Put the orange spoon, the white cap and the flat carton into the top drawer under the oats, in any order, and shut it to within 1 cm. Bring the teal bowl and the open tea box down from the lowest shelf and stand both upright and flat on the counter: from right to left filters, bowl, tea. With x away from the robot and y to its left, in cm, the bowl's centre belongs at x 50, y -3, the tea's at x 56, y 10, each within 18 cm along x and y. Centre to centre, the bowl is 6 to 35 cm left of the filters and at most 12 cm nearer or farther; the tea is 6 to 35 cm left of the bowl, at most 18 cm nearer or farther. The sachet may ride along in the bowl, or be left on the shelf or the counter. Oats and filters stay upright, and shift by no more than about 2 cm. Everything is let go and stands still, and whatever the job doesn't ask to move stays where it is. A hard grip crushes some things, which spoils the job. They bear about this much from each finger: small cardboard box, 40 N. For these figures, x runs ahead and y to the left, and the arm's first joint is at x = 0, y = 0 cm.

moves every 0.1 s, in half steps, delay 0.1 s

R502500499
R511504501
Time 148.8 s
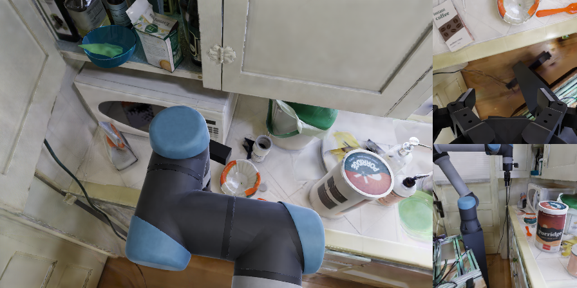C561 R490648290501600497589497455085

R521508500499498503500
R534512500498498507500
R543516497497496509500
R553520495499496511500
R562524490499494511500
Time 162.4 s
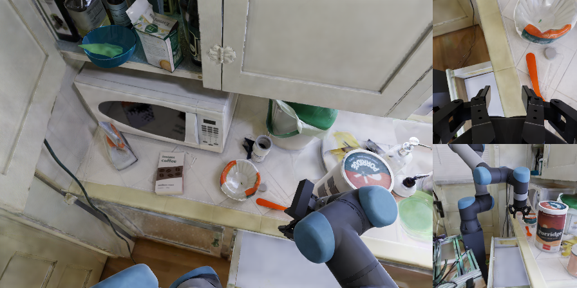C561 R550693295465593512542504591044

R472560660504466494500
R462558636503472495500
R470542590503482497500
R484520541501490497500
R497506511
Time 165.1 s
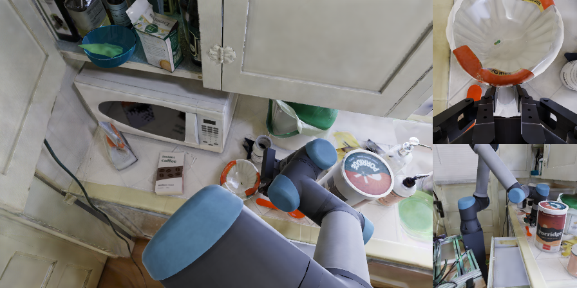C561 R540714325467594507520500598025

R501498497500500500475
R501496497500500500475
hold
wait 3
R511474490500504500490
R524448482500508500490
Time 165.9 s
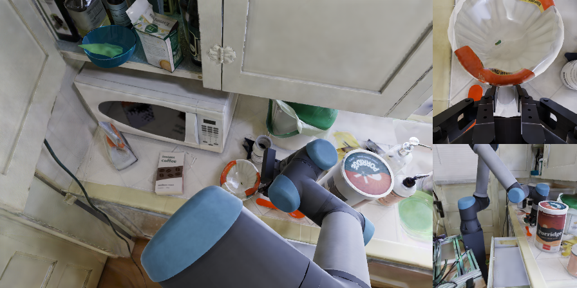C561 R540714325466594507520500598025

R537428450500522500490
R541428426500536500490
R543430406500546500490
R543430406500546500490
R543430406500546500490
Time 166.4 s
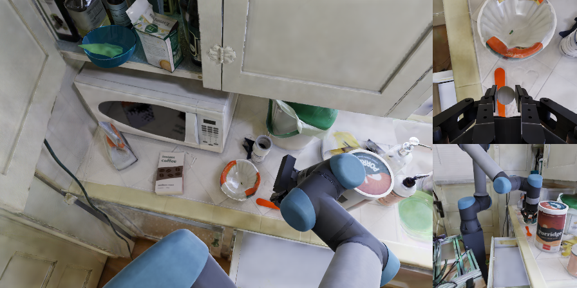C561 R548699311469594514542500591025

R543432404500546500490
R543432404500546500490
R541434407500544500490
R537440419499540498490
R530450429499534498490
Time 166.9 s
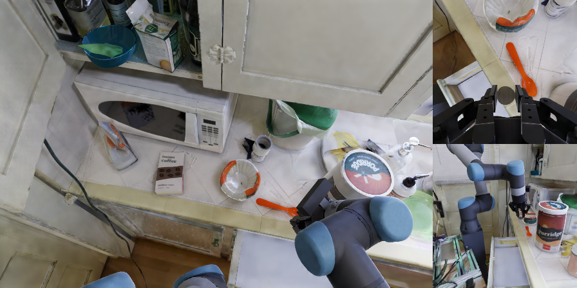C561 R557684290475594524571500571025

R516472459500520500490
R507490481500508500490
hold
hold
hold
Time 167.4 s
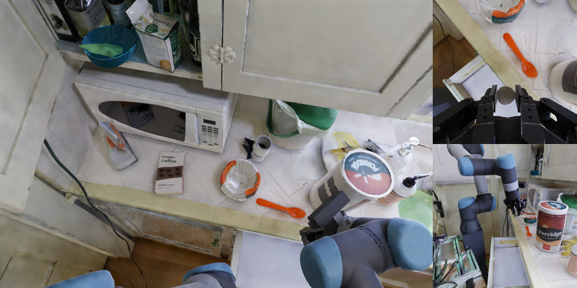C561 R560679283479594527578500562025

hold
R504506501
R516522497500502500490
R532546494500506500490
R546570487501510502490
R555592482501512502490
R559610475500514500490
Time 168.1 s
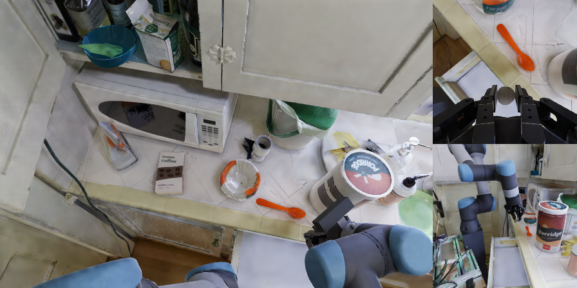C561 R566688282480594528581500559025

R555622468500516500490
R546628460500518500490
R535630453501518502490
R522626451500518500490
R509620451500518500490
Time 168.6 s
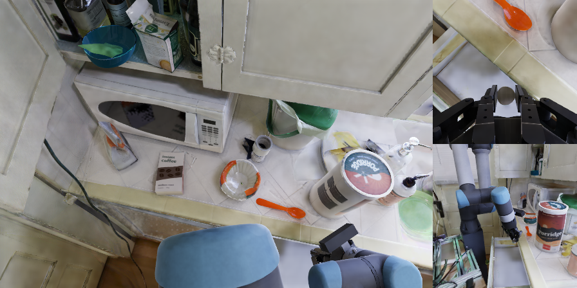C561 R577715274484594530588500548025

R495608453500518500490
R488594456500516500490
R481576460501516502490
R479562467500514500490
R479546473501512502490
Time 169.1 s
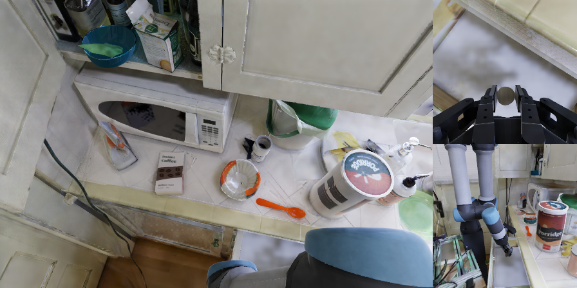C561 R575737264488594532593500536025

R484534482500508500490
R490520489
R494510496
hold
hold
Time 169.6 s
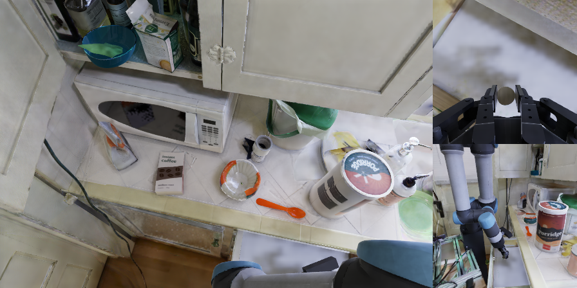C561 R572742261489594533595500532025

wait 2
R500512500
R501524502
R501534504
R501528504
R502526506
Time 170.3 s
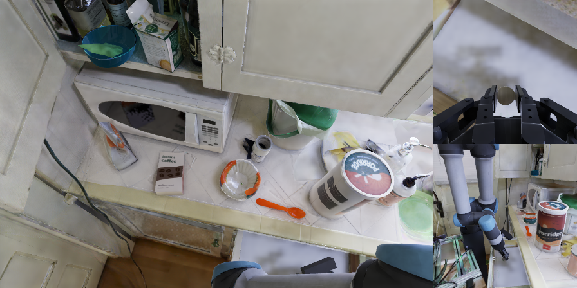C561 R572747261489594533595500532025

R502526506
R502532508
R502534508
R503534510
R503530510
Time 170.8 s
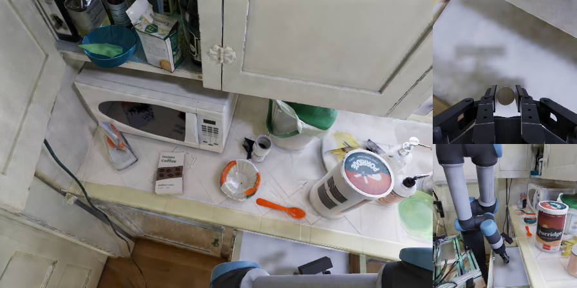C561 R572753262489594533595500532025

R502530508
R504532505
R504534505
R504528505
R502520506
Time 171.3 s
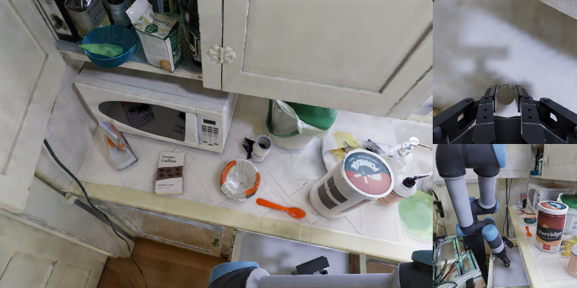C561 R573760263489594533595500532025

R501514504
R501508502500500500517
R503504501500500500517
R503500501500500500517
R503500501500500500512
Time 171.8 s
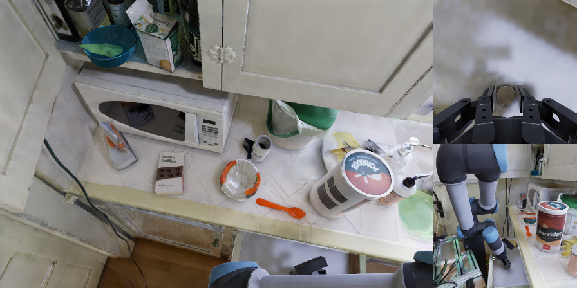C561 R573763263489594533595500532036

hold
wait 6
R501472496
R498444488
R491406478499496498500
R483390468499492498500
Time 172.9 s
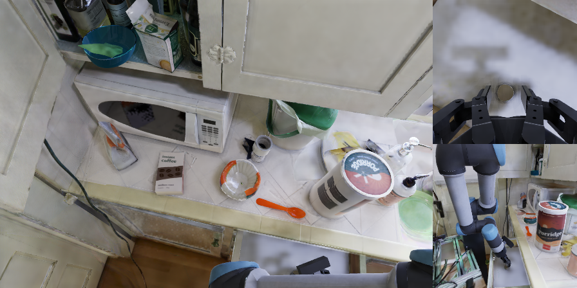C561 R573756262489594533595500532042

R470380480497480497500
R463380495496472495500
R454390532494462494500
R452398553494460494500
R452414581494458494488
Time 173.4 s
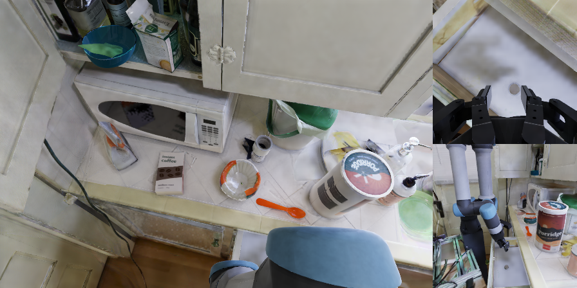C561 R565731262486595528587499549042

R457422589494460494488
R458430598494462494488
R458432598494462496500
R464442585494466496500
R471450572497470497500
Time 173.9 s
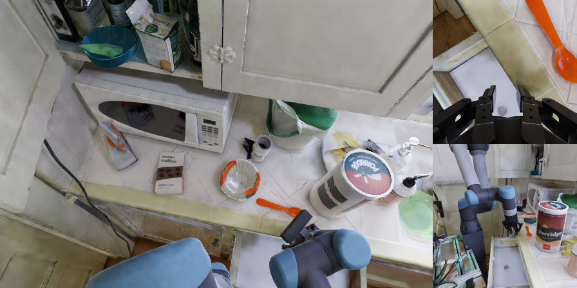C561 R556714283483597519568498573030

R484472541497484497500
R493488517499494498500
hold
hold
hold
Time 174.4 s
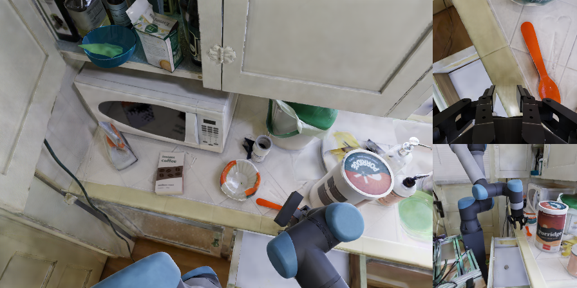C561 R553709290483597516560498580030

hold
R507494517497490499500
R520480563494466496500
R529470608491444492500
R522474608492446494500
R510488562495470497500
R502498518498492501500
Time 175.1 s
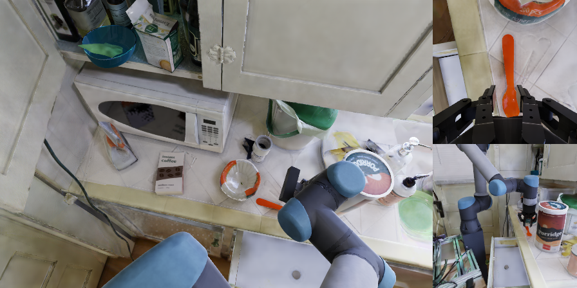C561 R557704305484598507536500593030

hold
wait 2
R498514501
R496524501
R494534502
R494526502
